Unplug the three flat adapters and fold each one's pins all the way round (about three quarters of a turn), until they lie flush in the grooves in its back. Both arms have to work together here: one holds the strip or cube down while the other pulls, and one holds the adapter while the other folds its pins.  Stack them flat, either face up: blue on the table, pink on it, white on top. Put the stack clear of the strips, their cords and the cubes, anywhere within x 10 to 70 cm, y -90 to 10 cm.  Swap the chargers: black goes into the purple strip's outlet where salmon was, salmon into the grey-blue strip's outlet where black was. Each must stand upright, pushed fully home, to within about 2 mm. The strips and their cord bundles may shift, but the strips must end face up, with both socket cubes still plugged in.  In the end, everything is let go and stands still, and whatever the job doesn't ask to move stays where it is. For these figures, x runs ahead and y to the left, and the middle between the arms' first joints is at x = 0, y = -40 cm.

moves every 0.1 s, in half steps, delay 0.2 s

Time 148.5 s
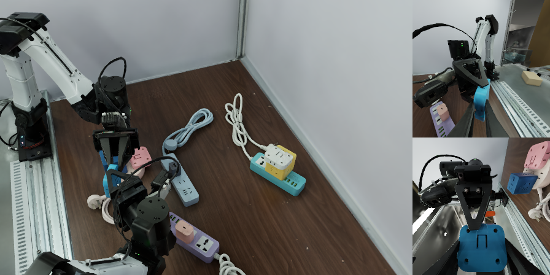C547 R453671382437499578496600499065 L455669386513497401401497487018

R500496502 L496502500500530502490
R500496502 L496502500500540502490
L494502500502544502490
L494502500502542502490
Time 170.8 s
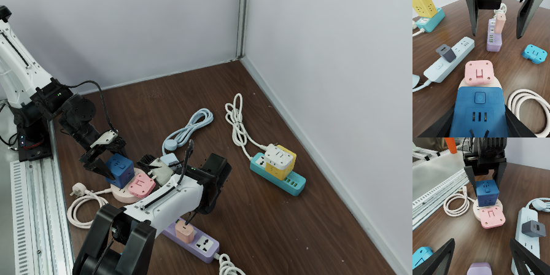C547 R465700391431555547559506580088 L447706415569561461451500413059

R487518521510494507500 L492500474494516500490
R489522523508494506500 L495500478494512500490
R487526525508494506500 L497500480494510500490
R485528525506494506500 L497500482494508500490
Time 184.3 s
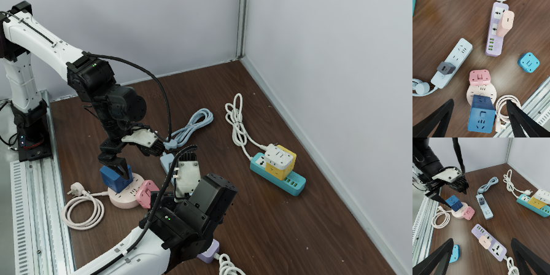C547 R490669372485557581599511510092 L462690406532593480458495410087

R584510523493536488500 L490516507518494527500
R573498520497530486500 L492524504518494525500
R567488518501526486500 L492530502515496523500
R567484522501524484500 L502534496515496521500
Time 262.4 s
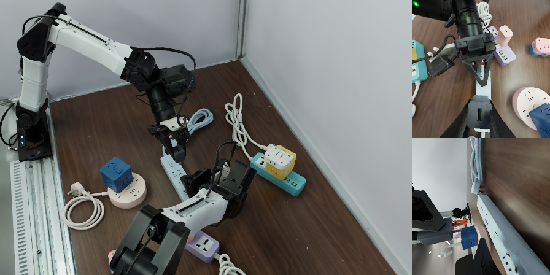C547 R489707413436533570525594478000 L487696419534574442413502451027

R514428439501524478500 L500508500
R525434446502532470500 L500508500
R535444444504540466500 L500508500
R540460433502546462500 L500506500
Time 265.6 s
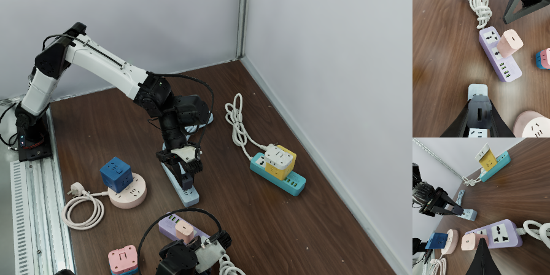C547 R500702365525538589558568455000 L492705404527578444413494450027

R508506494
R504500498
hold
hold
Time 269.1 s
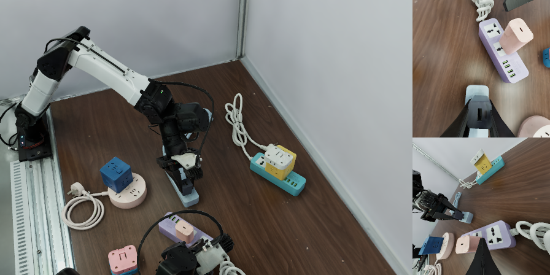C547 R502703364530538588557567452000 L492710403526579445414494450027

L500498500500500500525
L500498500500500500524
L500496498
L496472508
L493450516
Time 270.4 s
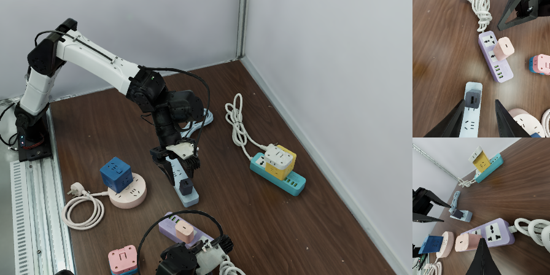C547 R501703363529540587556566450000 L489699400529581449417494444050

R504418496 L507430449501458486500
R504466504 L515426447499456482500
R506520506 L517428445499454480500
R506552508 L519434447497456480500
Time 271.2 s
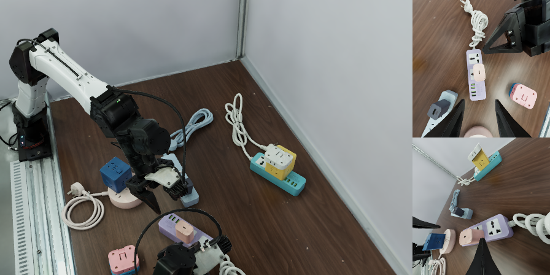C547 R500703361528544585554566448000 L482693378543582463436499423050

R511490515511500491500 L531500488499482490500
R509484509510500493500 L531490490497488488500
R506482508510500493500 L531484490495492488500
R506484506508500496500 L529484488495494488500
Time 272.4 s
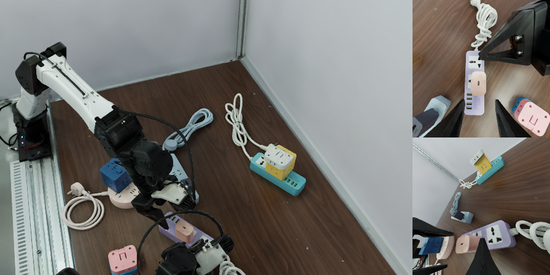C547 R502703364530538588557567452000 L485701375547583469444501417050

L516476497497498490500
L510488499500498494500
L504494502
hold
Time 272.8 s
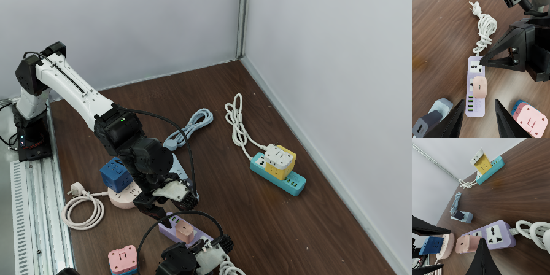C547 R502703364530538588557567452000 L487698374550581469445502417050

hold
hold
hold
R504516504502498500500 L506512494496500496500
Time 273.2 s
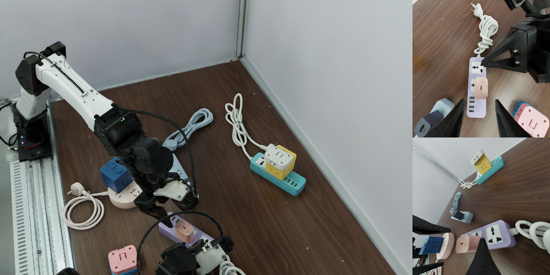C547 R502703364530538588557567452000 L487698374551580469445503416050

R508530506504498498500 L513526487492500494500
R506528506 L511528489494500494500
R504518508506498496500 L509544491
R507498514510498493500 L507552492
R509494515510498493500 L507556492500500504500
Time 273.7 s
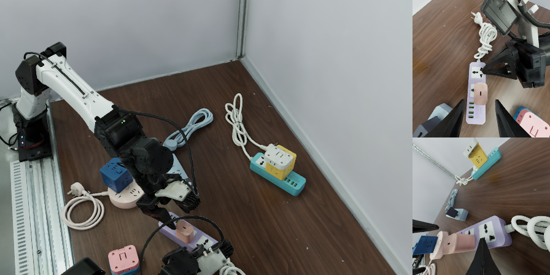C547 R501710364528541587556567451000 L490698373555577467446502416050

R507496514508498496500 L504552494
R507490512506498496500 L502542496
R505490510 L502534496
R505490510 L504534496
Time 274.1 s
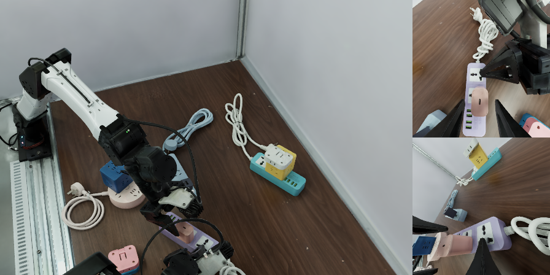C547 R502711364529538588557567452000 L491703372555577467446502416050

R505490510 L504538494
R504490508 L502540494
R504490508 L502530494
R504490508 L502516494
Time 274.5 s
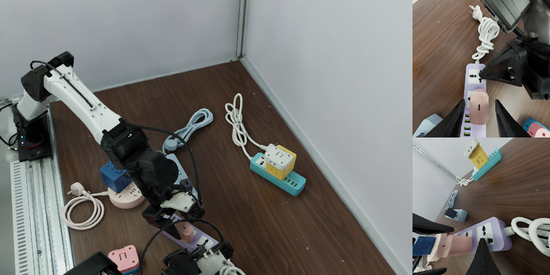C547 R502711365529538588557567452000 L492706371554577467446502416050

R504490508 L502508496
R504492508 L502504496
R502496504 L500506496
L500506496
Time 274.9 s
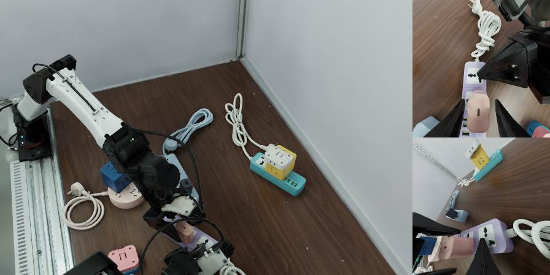C547 R502710365529537588558567453000 L492708371554578467446502416051

L500506496
L500506498
L500504498
hold
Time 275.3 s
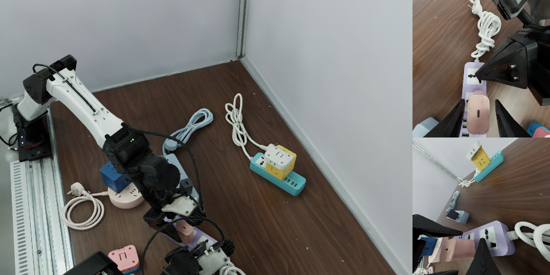C547 R503710366529536589558567454000 L492708371554577467446502416051

hold
hold
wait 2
R502506498 L500500502500500500460
R502508498 L502500504500500500460
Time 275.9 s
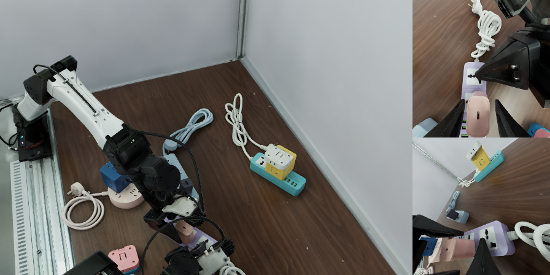C547 R503710366529536589558567454000 L492709370554578467446502416051

R502510498 L502500504500500500462
R504506498 L500500506500500500474
R502516492496502502500 L500500506500500500474
R497530486490502507500 L500500506500500500474
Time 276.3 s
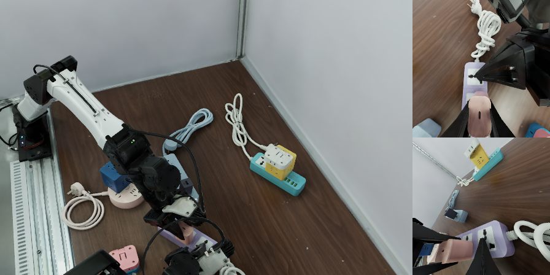C547 R503711366528537588557567453000 L492709370554578467446502416027

R493544480485502511500 L500500504
R488558475481504513500 L500500506
R488558475481504513500 L500500504
R488556475481504513500 L500500504
R488556475481504513500 L506480500498500496490
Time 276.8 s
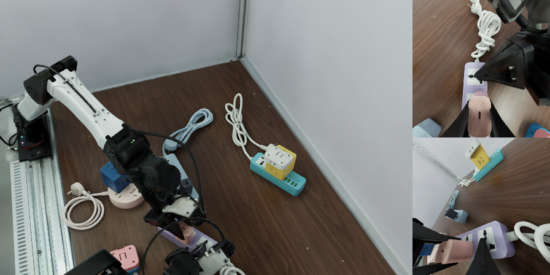C547 R503711366528536589558567454000 L492709370554578467446502416027

R488556475481504513500 L512462495494500492490
R488556475481504513500 L518448493489500489490
R488556475481502513500 L521434489487500487490
R482570469475502518500 L521436489485500487490
R476584461471502522500 L521436489485500487490
R471596456466504526500 L521436489485500487490
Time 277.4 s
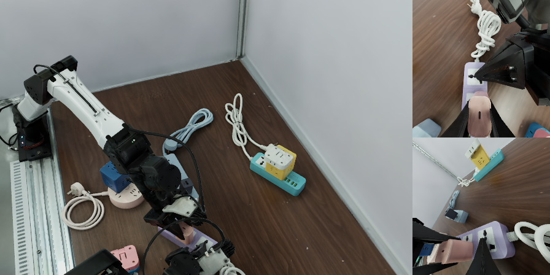C547 R503711366528536589558567454000 L492709370553578466446501416027

R467606450462504528500 L521436489485500487490
R467606450462504528500 L521436489485500487490
R467606450462504528500 L521436489485500487490
R467606450462504528500 L521438489485500487490
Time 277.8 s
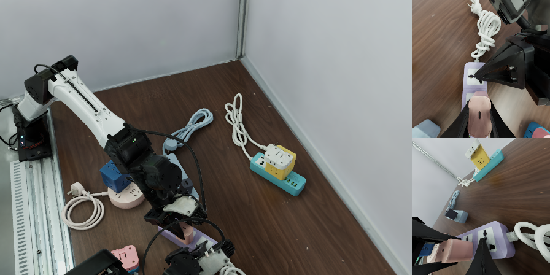C547 R503711366528536589558567454000 L493709370552578465446499416027

R467606450462504528500 L519438489487500487490
R467606448462504528500 L519440489487500487490
R469606448462504528500 L519440489489500487490
R467606448462504528500 L519442489489500487490
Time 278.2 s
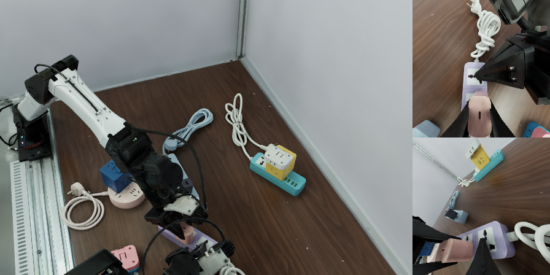C547 R503711366529536589558567454000 L493709371552578464445498416027

R467606450462504528500 L523432487487498485490
R467606450462504528500 L525424484485498483490
R467606450462504528500 L527420482485498481490
R467606450462504528500 L527420482485498481490
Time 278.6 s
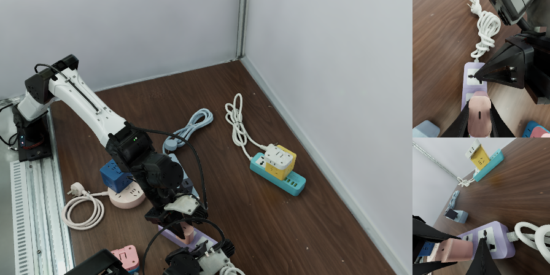C547 R503711366529536589558567454000 L493709371552578463445497416027

R467608448462504528500 L529416480485498479490
R467608448462504528500 L529410478483498477490
R467608448462504528500 L531406478482498475490
R467608448462504528500 L533400476482498475490
R465610448462504530500 L534398474480498473490
R465610448460504530500 L532402474480498473490
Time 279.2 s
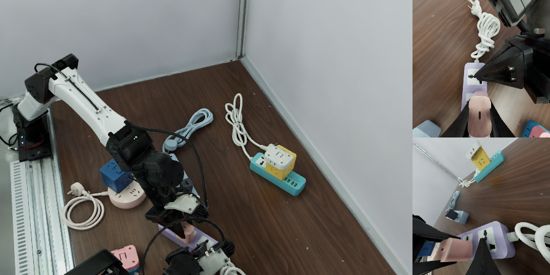C547 R503711366529535589558567455000 L493708371552577463445497416027

R463612448460504530500 L530404474482498475490
R465606450462502528500 L529414476485498477490
R467606448462504528500 L504494494
R467606448462504528500 L481608511517500523490
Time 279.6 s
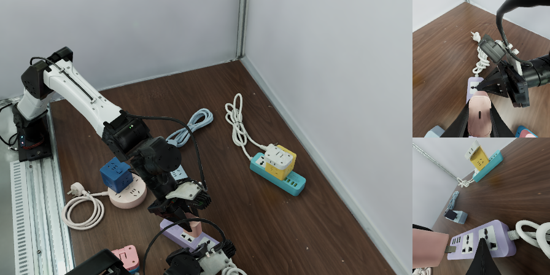C547 R503711366529536589558567454000 L499688367564562454445495417027

R465606450462502528500 L473680518530500538490
R465606450462502528500 L471690518533500542490
R465606450462502528500 L473674518530500538490
R465606450462502528500 L475636516524500531490
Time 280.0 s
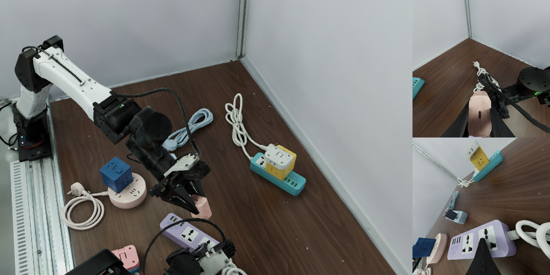C547 R503711366529536589558567454000 L501675365570550449444494417027

R465606450462502528500 L479584513517500521490
R465606450462502528500 L488534507509500509490
R463606450462502528500
R463606450462502528500 L502490498
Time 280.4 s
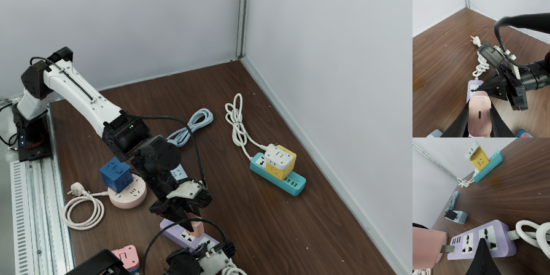C547 R503711366529536589558567454000 L498695367561566456445496417027

R463606450462502528500 L502488496
R465606450462502528500 L502488496
R465606450462502528500 L502488494
R465606450462502528500 L502488494
R463606450462502528500 L502488496
R463606450462502528500 L504488496
R465606450462502528500 L504488498
R465606450462502528500 L504488498
R465606450462502528500 L502492498
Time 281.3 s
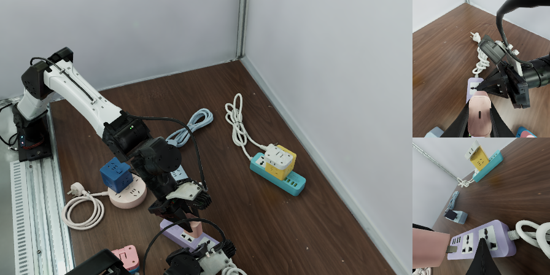C547 R503711366529536589558567454000 L497695368560567457445496417027

R463606450462502528500 L502494498
R463606450462502528500 L502496500
R465606450462502528500 L502496500
R465606450462502528500
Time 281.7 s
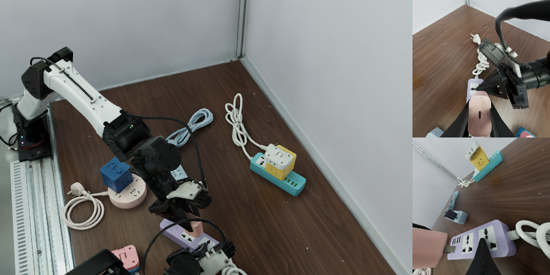C547 R503711366529536589558567454000 L498695368561566456445496417027

R465606450462502528500
R472578462471502522500 L489486511
R480550473481502513500 L475474522
R485536479487500509500 L470470526
R493512488494500504500 L463458550502508502490
R500490498502500498500 L468446568504516504490
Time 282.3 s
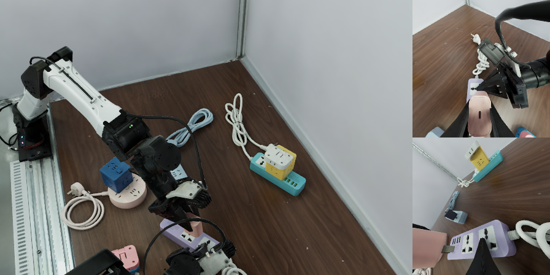C547 R503711366529536589558567454000 L497695368560567457445496417027

R504470508507500492500 L471450582506522506490
R504470508507500492500 L472466600509528509490
R504472506507500492500 L464488606511532511490
R506472506507500492500 L454506603513536515490
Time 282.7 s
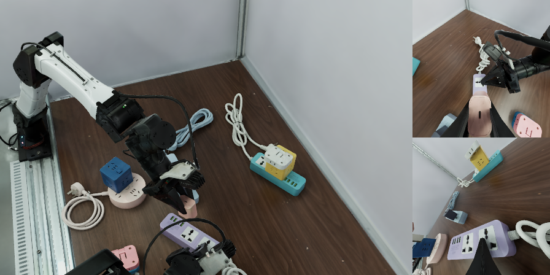C547 R503711366529536589558567454000 L495686376559566454442496419027

R506472506507500492500 L454514567511532513490
R506472506507500492500 L452518563509534513490
R506472506507500492500 L450522565509536513490
R506472506507500492500 L445526581509538515490
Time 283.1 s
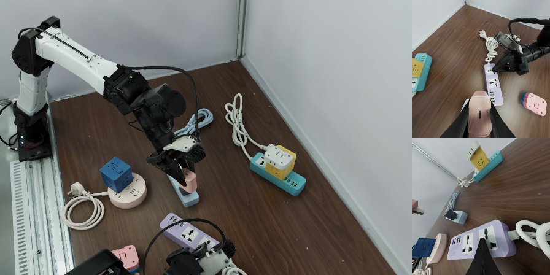C547 R503711366529536589558567454000 L494683391553570452434498425027

R504472506508500494500 L450528597509538515490
R504474506508500494500 L450532597509538515490
R504474506508500494500 L443538588507540516490
R497462486506500494500 L438554576507540516490
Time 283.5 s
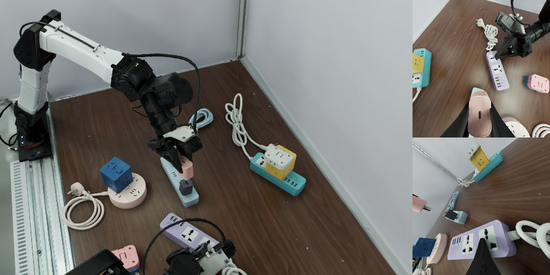C547 R503711366529535589558567454000 L492685403544574450426499433027

R490454465504500496500 L438566570505538516490
R483460457 L443560552503534514490
R480472441488500499514 L452560529499526512490
R476488433476498501509 L458564509495520510490
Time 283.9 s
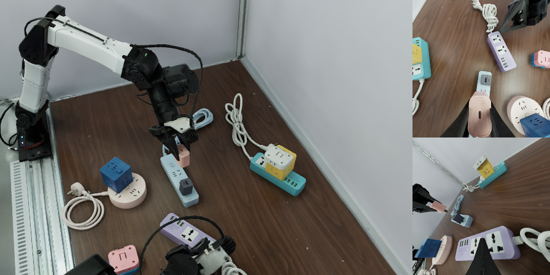C547 R504702364532528591561567458000 L490692415535579449418499443027

R474504437470496504508 L462562496495514512490
R480504439460498500505 L470548494493510510490
R483518443446498499507 L480528493493508508490
R488522443436500498522 L480526493493508508490
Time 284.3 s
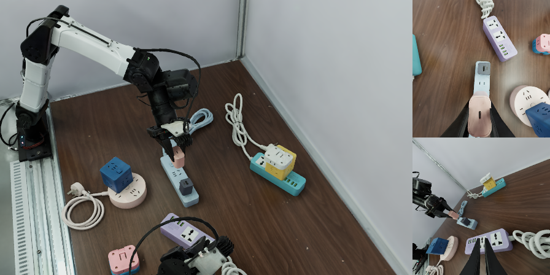C547 R503689357536525590566561456010 L487698418530580448414499449027

R498502442433502492517 L476526495493506510490
R506496438431504488519 L476528495493506512490
R504508434429506490509 L474528496493506512490
R500528442440504498506 L476526497495506512490
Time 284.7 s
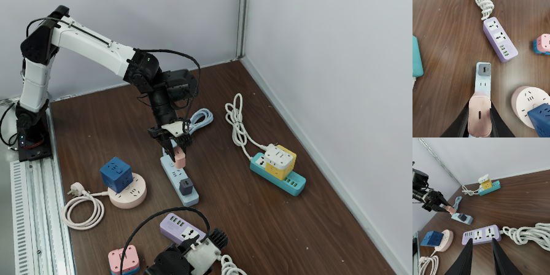C547 R502682351539538584572545447033 L487698418531579447414500449027

R499532444444504499512 L482520499497504510490
R497528450450504501512 L490514503498502506490
R499514454456504499508 L492508502
R500502462464504496500 L494504502
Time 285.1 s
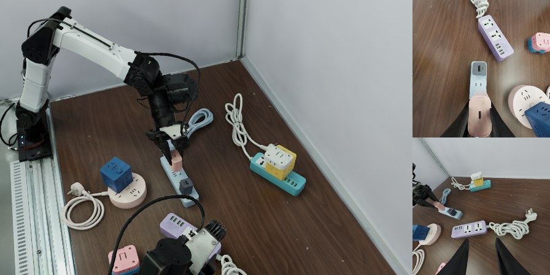C547 R503679346544552573573526437047 L485700417527579444413496452027

R500502466468504498500
R498508470470504500500
R500508472474504502500
R498506474476502499500
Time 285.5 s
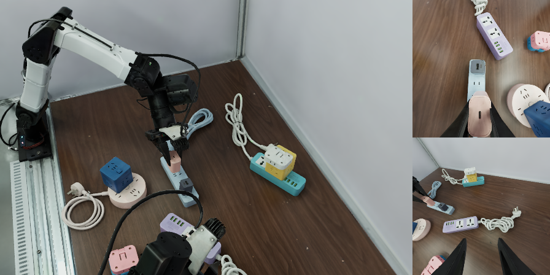C547 R504677342548559565573514433051 L484701418525579444412494452027

R497504476478502499500
R497502478478502499500
R497504484482502501500
R495508490486500505500
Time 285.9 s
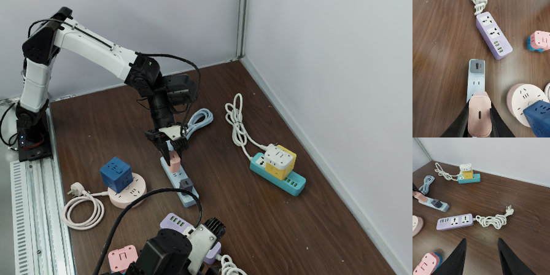C547 R505676339551562560573506432051 L484701418525579444412494452027

R494514492488500507500
R492514496490500507500
R494512496492500506500
R494510498492500506500
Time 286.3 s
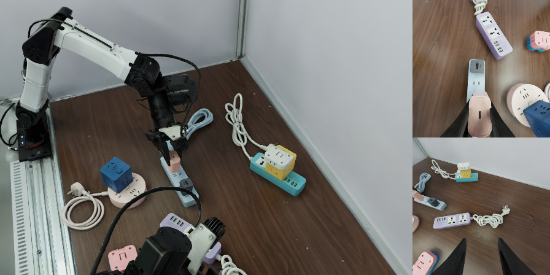C547 R505676338552563557572503431051 L484701418525579444412494452027

R494510498494500506500
R496510500494500504500
R498514500
R498512500
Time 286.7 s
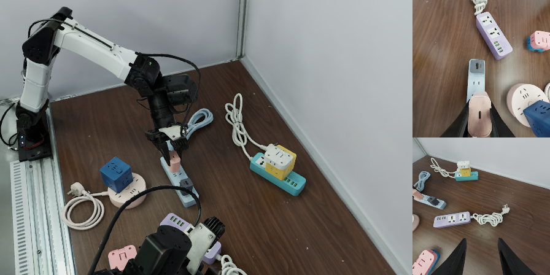C547 R505676338551565556572502431051 L484701418525579444412494452027

R500504500
hold
hold
hold
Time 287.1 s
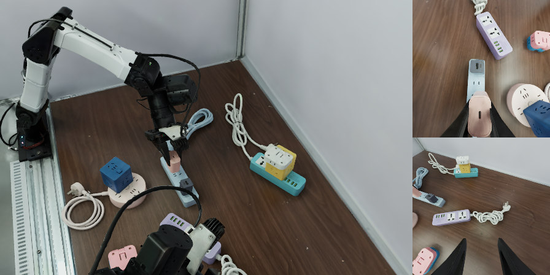C547 R505678338550567554572502431051 L484701418525579444412494452027

L504504502
L506510502498498498490
L508514504
L508516504
L504520504
L500524504
L498524504
L498522504
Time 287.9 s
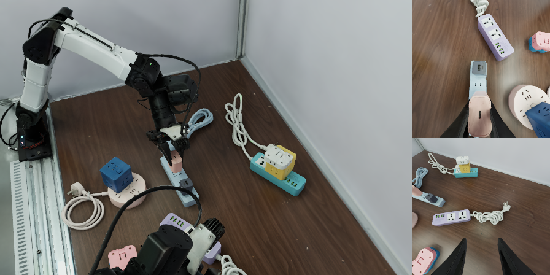C547 R505678338550567554572502431051 L485701417527578444412496452027

L498518504
L498516504
L498516504
L498514504
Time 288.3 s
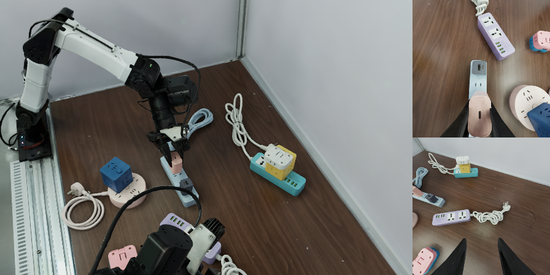C547 R505678338550567554572502431051 L485702417527578444412496452027

L500510502
hold
hold
hold
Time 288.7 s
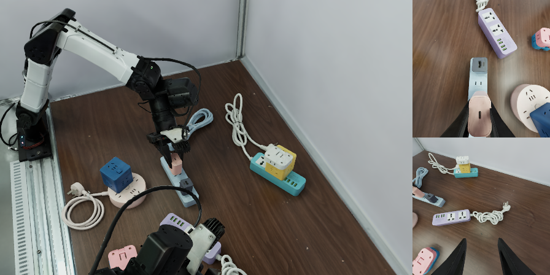C547 R505678338550567554572502431051 L485704418526579444413495451027

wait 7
L498504500
L498510500
L496514500500500504490
L498516500
